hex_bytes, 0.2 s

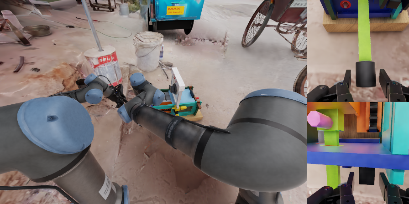R -74 622 483, 5 99 15, 12 14 -98, 40. L -214 626 526, 52 85 6, 11 1 -99, 44. Camera 750, -2 75 66, 100 3 0

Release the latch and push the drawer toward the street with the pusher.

8057FF8128008008008B37FD7FF84C8008008007ED
